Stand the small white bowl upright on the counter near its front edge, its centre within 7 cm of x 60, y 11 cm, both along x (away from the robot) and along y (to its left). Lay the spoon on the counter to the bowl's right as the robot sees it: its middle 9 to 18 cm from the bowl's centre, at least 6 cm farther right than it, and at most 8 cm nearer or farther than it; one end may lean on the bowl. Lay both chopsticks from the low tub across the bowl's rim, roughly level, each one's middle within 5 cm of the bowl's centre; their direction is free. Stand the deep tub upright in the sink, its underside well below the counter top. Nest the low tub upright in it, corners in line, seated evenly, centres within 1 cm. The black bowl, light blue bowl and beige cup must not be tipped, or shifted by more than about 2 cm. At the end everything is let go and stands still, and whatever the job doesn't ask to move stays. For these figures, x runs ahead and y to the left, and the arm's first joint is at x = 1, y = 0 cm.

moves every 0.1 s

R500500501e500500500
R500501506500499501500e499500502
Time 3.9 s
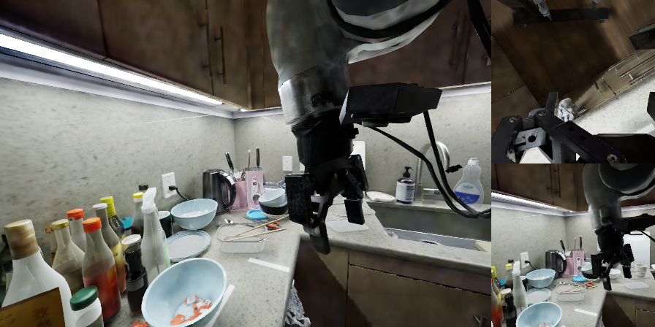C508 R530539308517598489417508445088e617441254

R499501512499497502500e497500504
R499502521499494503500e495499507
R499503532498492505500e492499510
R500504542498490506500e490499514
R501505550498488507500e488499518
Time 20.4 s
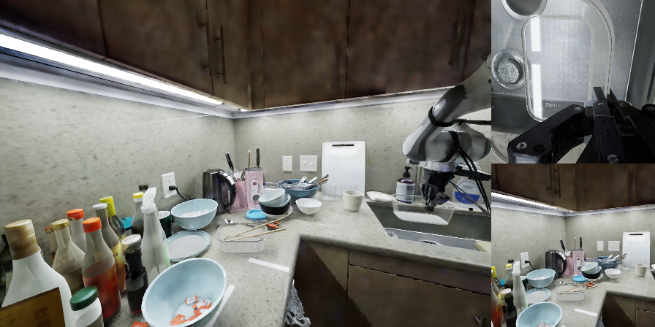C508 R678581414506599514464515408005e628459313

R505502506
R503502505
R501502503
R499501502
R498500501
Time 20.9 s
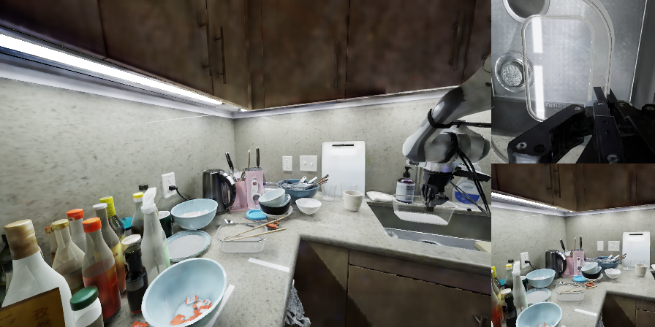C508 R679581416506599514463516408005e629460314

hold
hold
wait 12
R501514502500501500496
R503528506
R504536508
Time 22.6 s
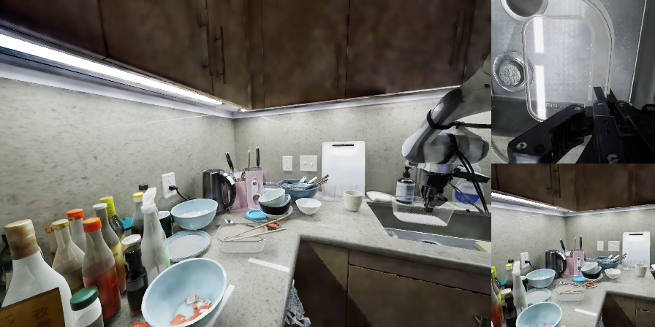C508 R678584416506599514462515409005e629461316

R506547510
R507553512500501499496
R508550513
R507550513
R507551512
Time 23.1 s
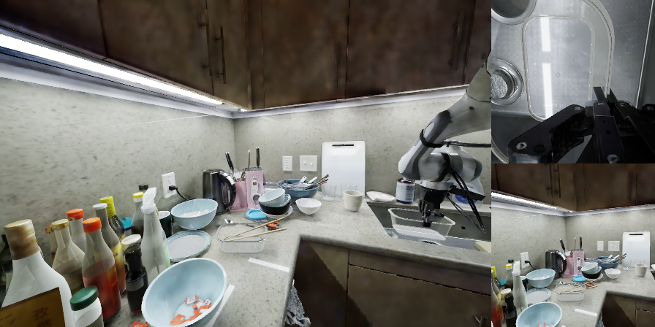C508 R678600416506599512460514409005e631469323

R507547511
R507547510
R507545510
R506540509
R506536509502498499496
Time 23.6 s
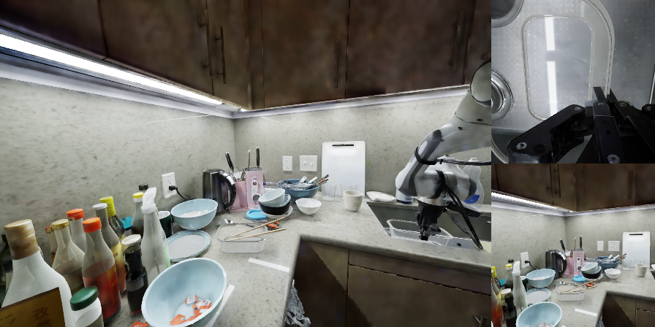C508 R678615417506599512459514410005e634477329

R506531509502498499496
R506524508502498499496
R506520508502497499496
R505518507502497499496
R505517506502497499496
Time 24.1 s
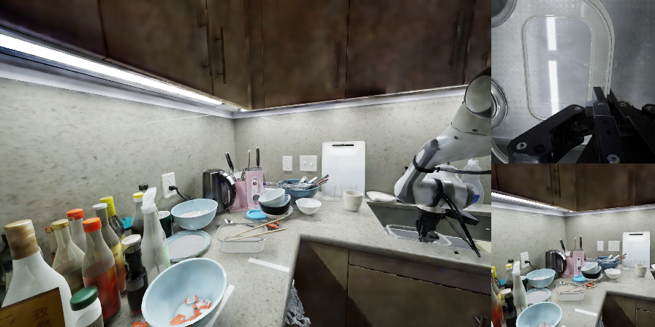C508 R679621418506599513459514410005e635482332

R505517506501497499496
R505515505501497499496
R505515506501497499496
R505516506501497499496
R505515505502498499496
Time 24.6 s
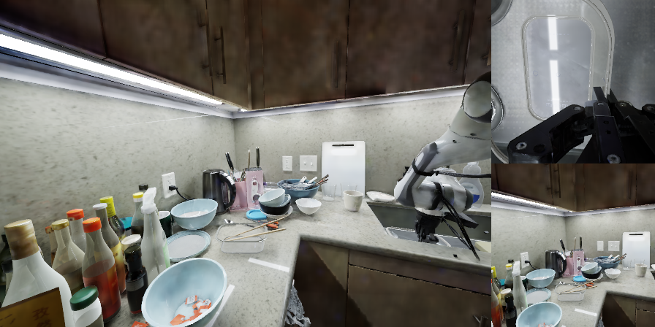C508 R679625418506599513459514410005e636484333

R505513505502498498496
R505511505502497498496
R504508505501497499496
R504507505501497499496
R504507504501497499496
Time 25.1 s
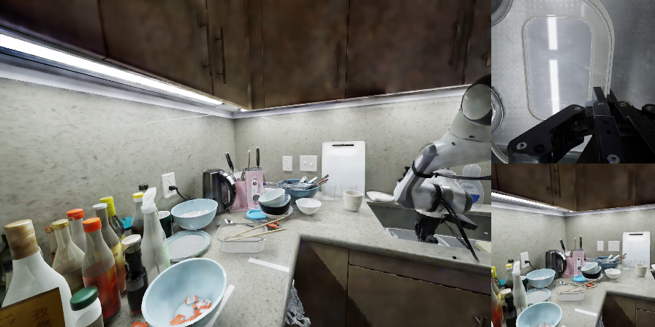C508 R679626418506599513460515410005e636485333

R504507503
R503506502
R502503501
R501502500
R500502499
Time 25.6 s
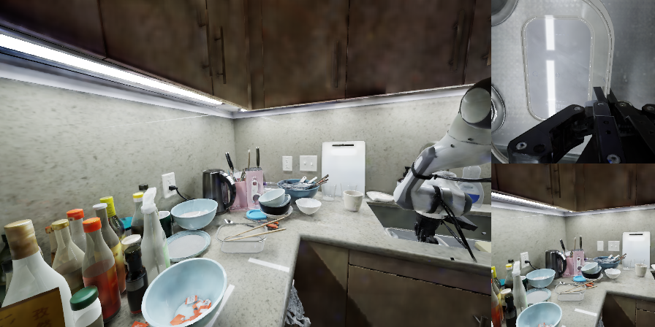C508 R680627419507599514462516409005e636487334

R500502499
R499502498
R499502498
R499502498
R499502498
R499502498
R499501499
R499501499
R499501499
R499501499
hold
R499501499500500500525
R499501499500500500525
R500501499500500500523
R500498501500500500514
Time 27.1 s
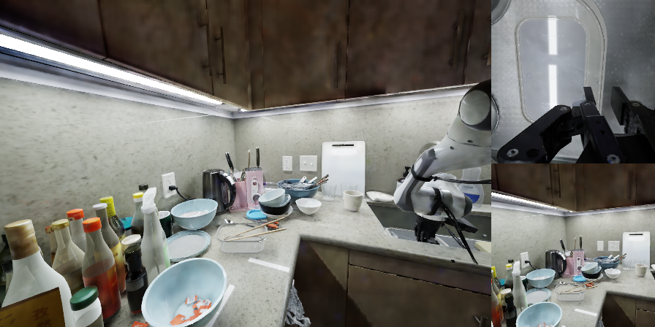C508 R680629418506599513461515409027e636487334

R501494503501500500505
R501492504
R501493503
R500494501
R500495499
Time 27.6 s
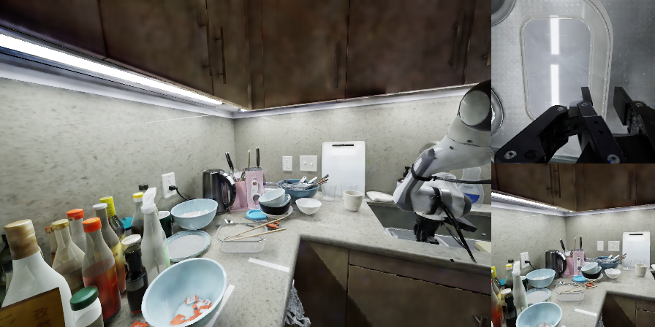C508 R680628419507599514462516409029e636487334

R499496498
R499497498
R499498497
R495478497
R491458498
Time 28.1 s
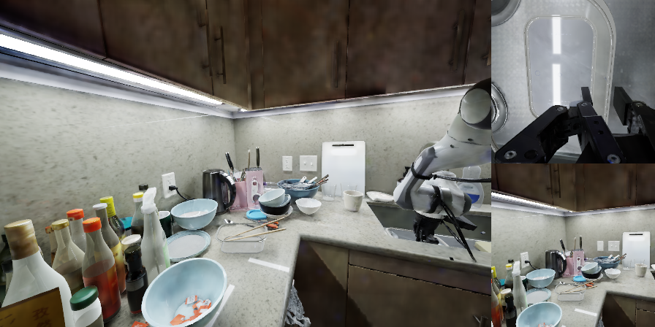C508 R680626420507599515462517409029e635485333

R478443501500499500500
R465436501500497500500
R452440500500496499500
R445447499500495499500
R443454498501496498500
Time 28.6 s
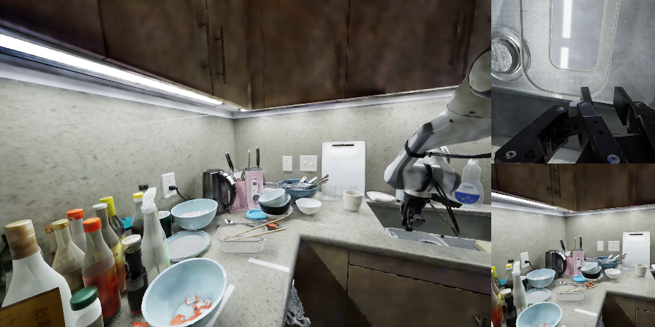C508 R666604426505598521467521408029e628472326

R445458498501496498500
R447459499501496497500
R449459501501496497500
R453464502501497497500
R457470502501498498500
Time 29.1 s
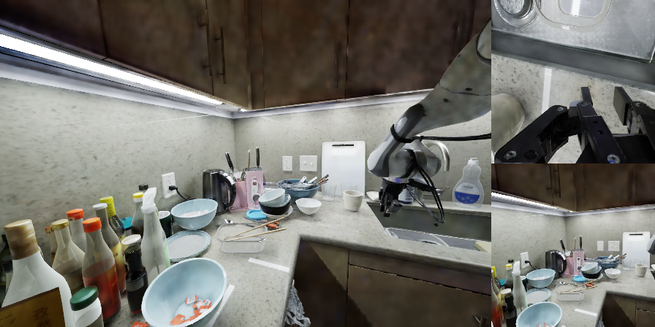C508 R644589430504596526475526407029e619463319

R463475501500498498500
R465480501500498498500
R465481502500498498500
R464483503500499498500
R462484504500499498500
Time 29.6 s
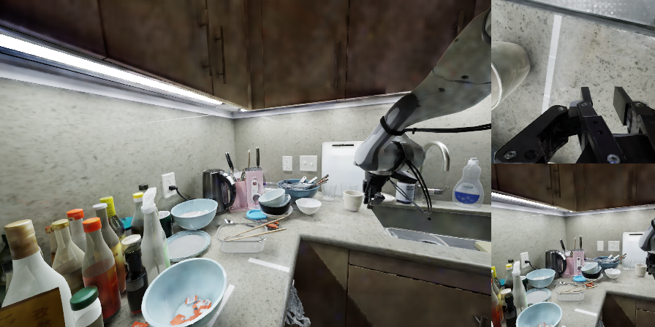C508 R628581432503595530480530407029e614459315

R461485504501498497500
R461486505501498497500
R461488507501498497500
R460490508501498498500
R462491510502498498500
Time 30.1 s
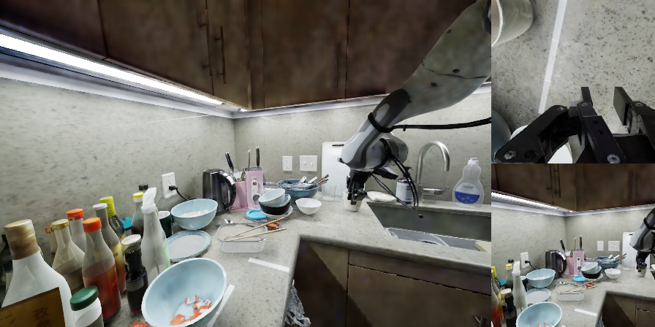C508 R610576434502595532486532406029e609458313

R461492513502498497500
R460493515503498497500
R459495516503499497500
R459498518503499497500
R459501519503499497500
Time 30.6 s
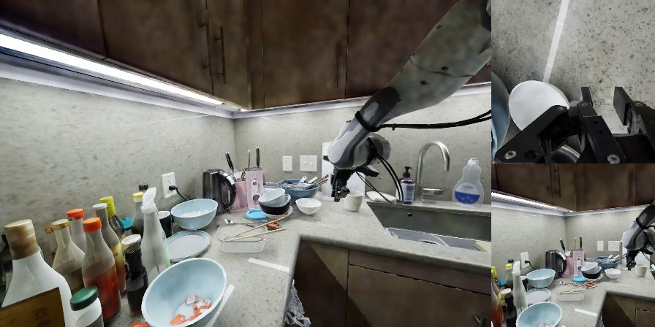C508 R593573436501594535491535407029e604458312

R462504521503499497500
R474506519502500497500
R479507519502500497500
R483506519502500497500
R484506518502500497500
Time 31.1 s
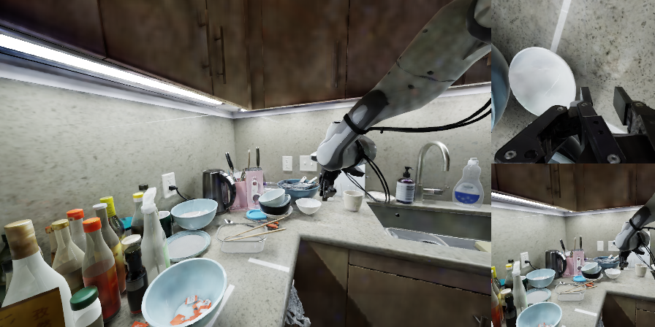C508 R582573439500593537494537407029e600460313

R485505517502501497500
R486506515502501497500
R489506515502501497500
R491506514502501497500
R492505514502501497500
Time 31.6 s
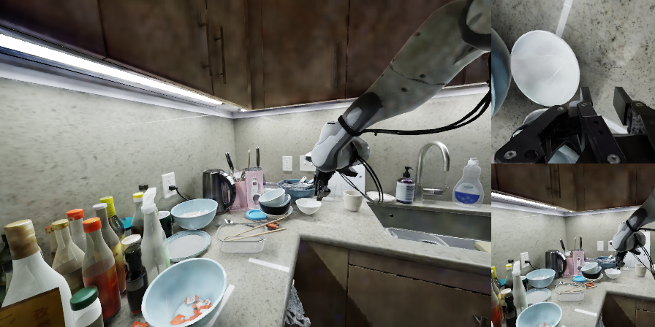C508 R576573440499592538496538408029e598462314

R492505514502501497500
R492505514502502497500
R495506513502502497500
R498506512501502497500
R500506512501502497500
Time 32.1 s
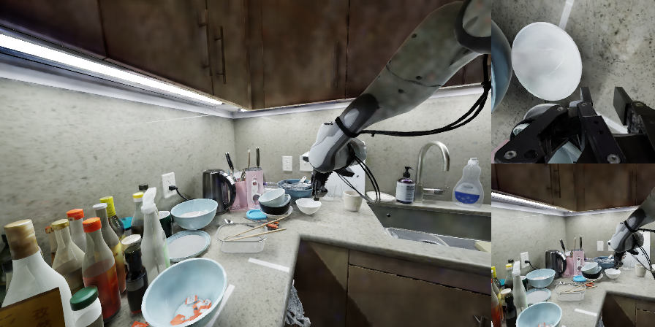C508 R574573441499592539496539408029e597462314

R501506512501502497500
R501505511501502497500
R500505510501502498500
R499505509
R499504506
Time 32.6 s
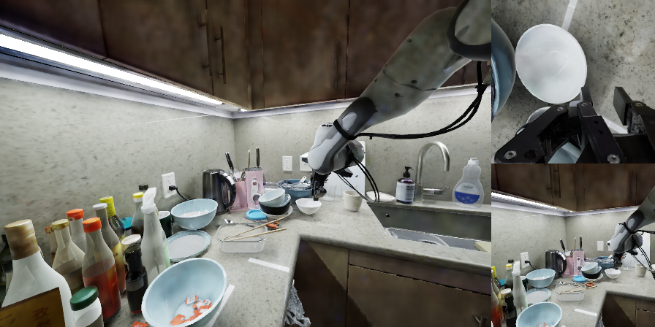C508 R574574443502592540496540408029e596464316

R500503504
hold
hold
R501498498
R501498497
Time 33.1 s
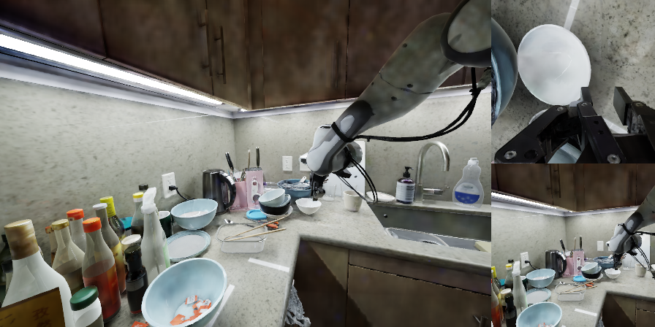C508 R574575444502592540495540408029e595465317

R500499497
R500499497
R500499497
R500499497
R500499497
R500499497
R500499497
R500499497
R500498497
R500498497
R500499497
R500500498
R500500498
hold
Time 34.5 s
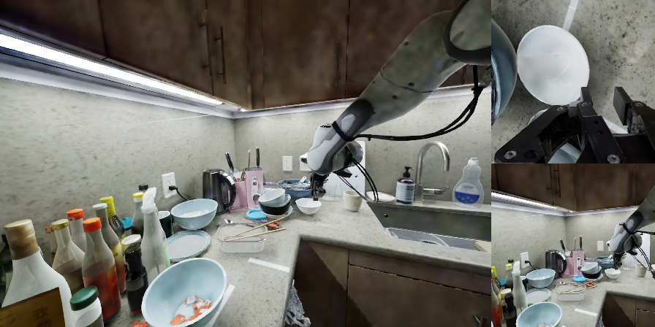C508 R574574444502592540495540408029e595465316

hold
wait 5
R502513509
R503525516
R504531520
R503536526
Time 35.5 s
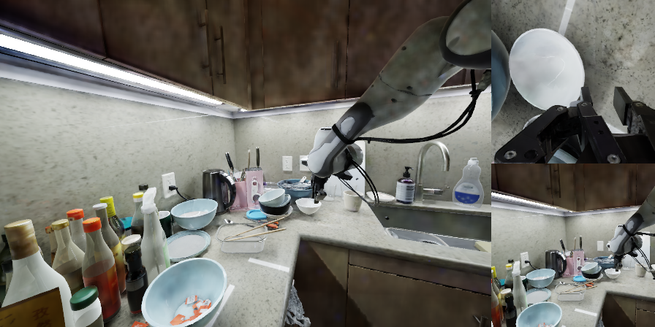C508 R575578444503593538495538408029e595466318

R501536529
R499533530
R498528528503499500500
R497523526503499501500
R496519524503499501500
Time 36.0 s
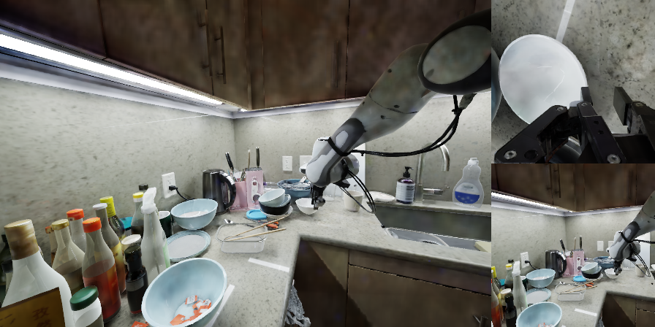C508 R576587448504593537495537407029e594473324

R496517522503499501500
R497516521503499501500
R497515519503499501500
R497515518503499502500
R498515518503499502500
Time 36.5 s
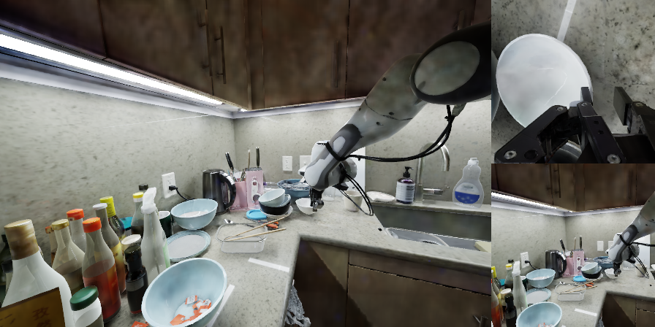C508 R576591450504593538495538408029e594476326

R498514517502499502500
R498512516
R497509516502498501500
R497508514502498501500
R497507513502498501500
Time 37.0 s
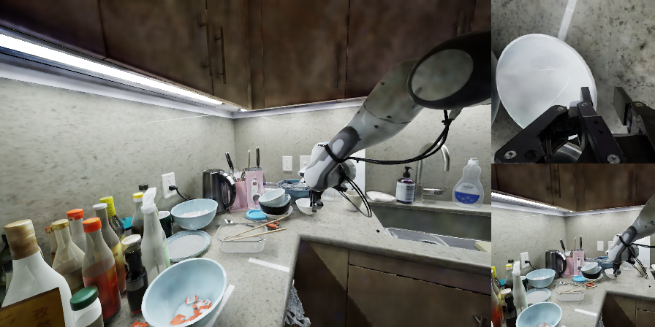C508 R576592452503592538495538408029e594478327

R498507511
R499506509
R499504505
R499501502
hold
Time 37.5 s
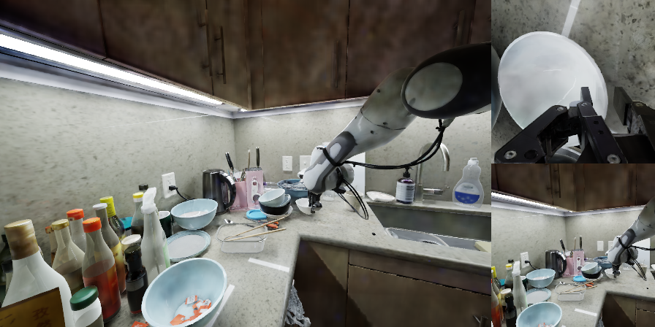C508 R575594454502592539496539408029e594481329

R500497499
R500497498
R501498498
R501499497
R501499497
R501499497
R501499497
R501499497
R501499497
R501499497
R501499497
R501499497
R501499497
R501499498
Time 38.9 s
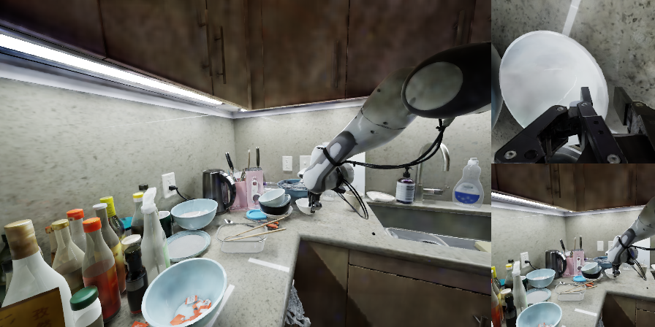C508 R575594454502592540496540408029e594481329

R500499498
hold
hold
hold
hold
hold
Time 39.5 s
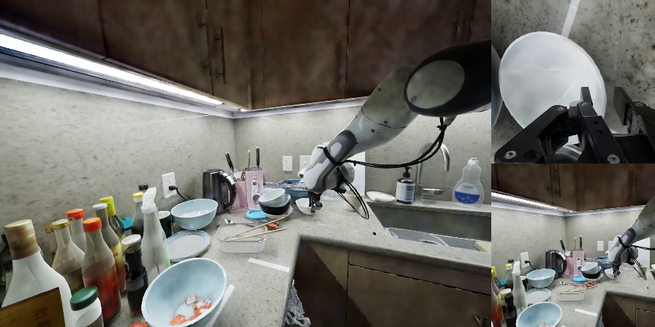C508 R576594454502592539496539408029e594480329

R499500501500500500470
R499500501500500500470
R499500501500500500473
R499500501500500500483
R499500501500500500493
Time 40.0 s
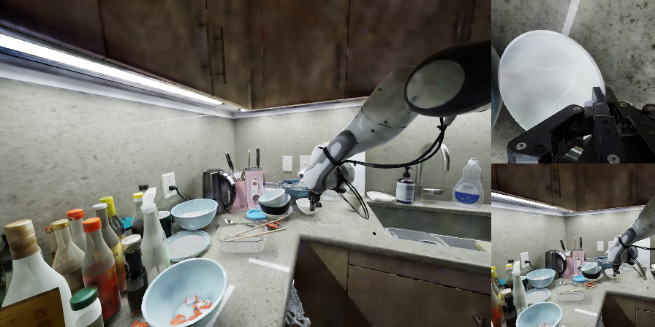C508 R575594454502592539496539408005e594479328

R500500501500500500495
R500500501500500500495
R500500501500500500495
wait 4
R502480496
R504460491
R500450473
R496447454500499499495
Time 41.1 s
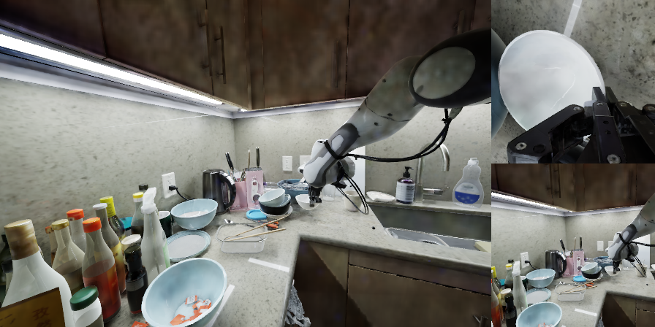C508 R575586453501592540495540409005e594475325

R493458442499498499495
R492470436
R494480439499499499495
R495483443
R496483447502500499495
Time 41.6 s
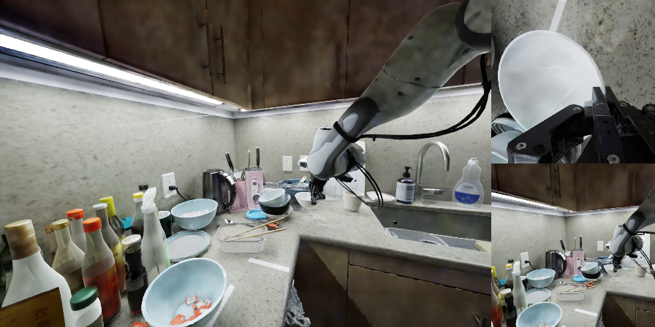C508 R569577434500593537500537407005e595461312

R495482451503501500495
R494481451503501500495
R493480451503501501495
R493480453503501501495
R492479453503500501495
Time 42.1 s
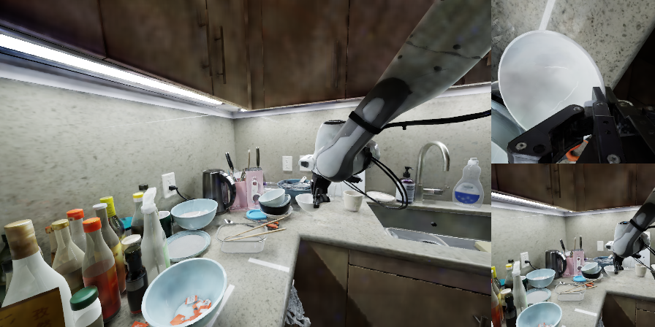C508 R565573416501593537502537407005e596453300

R491479453503500501495
R490479455504501502495
R488479455504501502495
R486480455503501503495
R486481456503500503495
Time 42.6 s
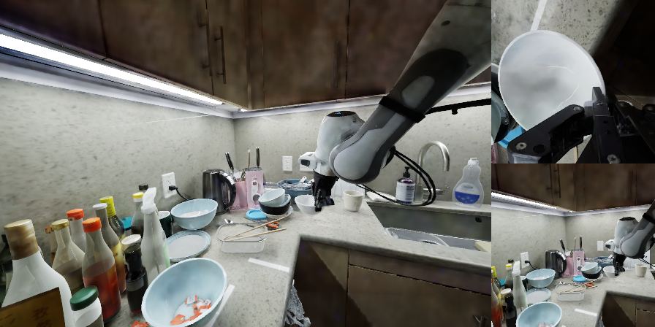C508 R559569400500593538505538408005e601447289

R484481457502500503495
R482481457502501502495
R482482459
R478483459502501501495
R476483460
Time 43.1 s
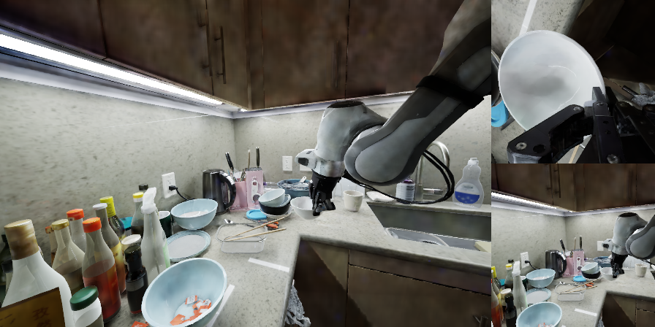C508 R551566385499592538507538408005e607443281

R476484462502501501495
R474485464502501501495
R472485466502501501495
R472486468502501501495
R469487470502501501495
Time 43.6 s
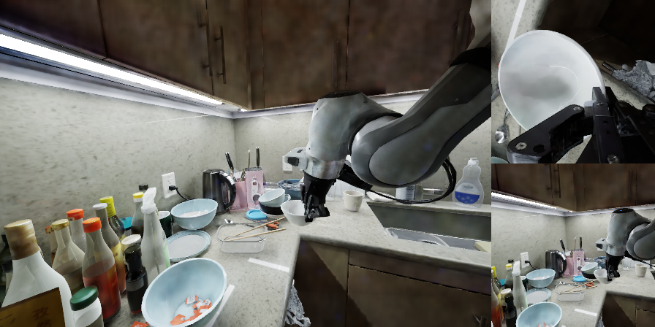C508 R539563371497592538509538408005e609442275

R468488472502501501495
R468489475
R465490477502501501495
R463490480
R461489483503501501495
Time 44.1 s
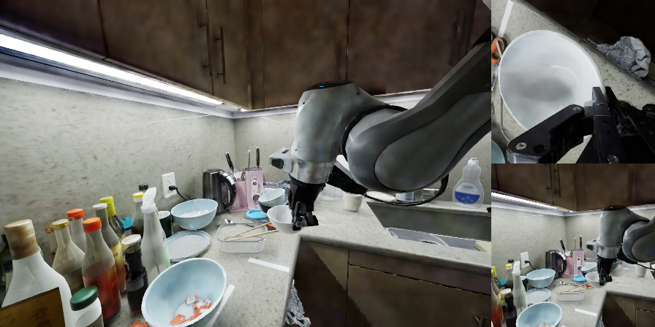C508 R527562359496593538511538408005e608442273

R458491485
R457493486502501500495
R458496489
R467497495
R470499498
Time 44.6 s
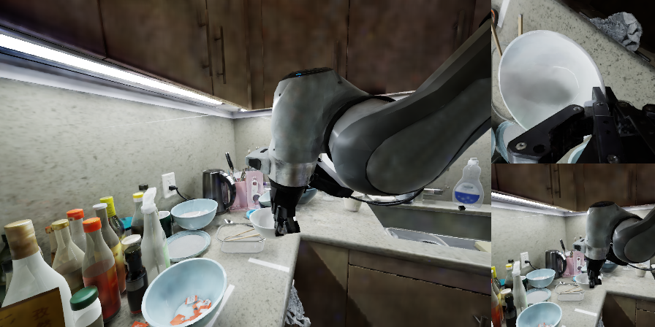C508 R514560351495592538513538409005e604442273

R473499500502503501495
R474498500502503501495
R476498499
R479497500
R482497502
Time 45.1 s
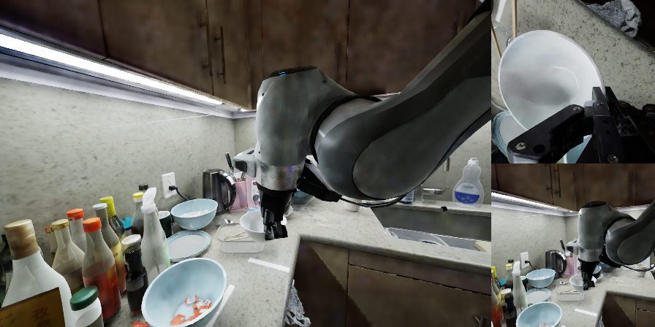C508 R508561348495592538514539409005e601443274

R483497503501502500495
R484498503
R484498502
R485498502
R487498503501503501495
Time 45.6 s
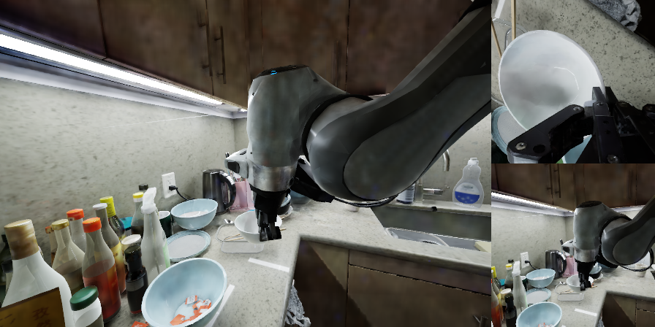C508 R505561347495592538515539409005e599444274

R490498504501503501495
R492498504501504501495
R492498505501504501495
R492498505501503501495
R493498504
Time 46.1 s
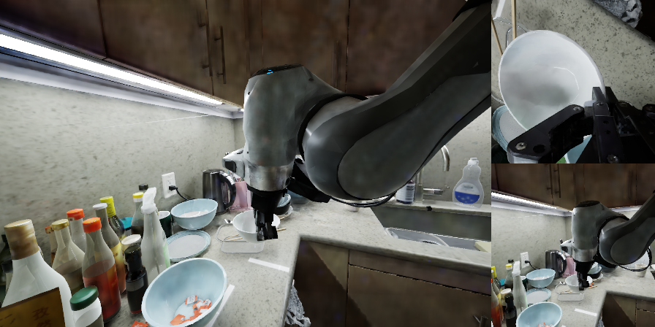C508 R503560347495592539513539409005e598444274

R495499503
R498500502
hold
hold
R502499501
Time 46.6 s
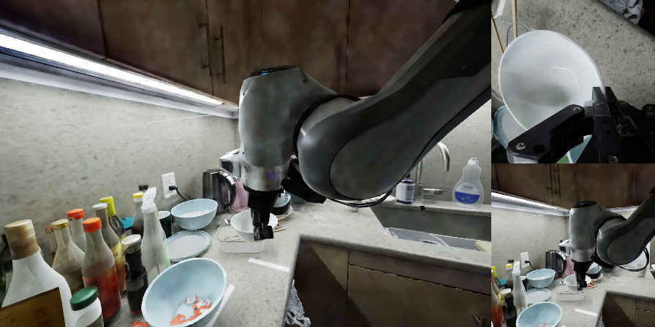C508 R502560347495592539512539409005e597444275

R502499501
hold
hold
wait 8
R501514497
R502529495
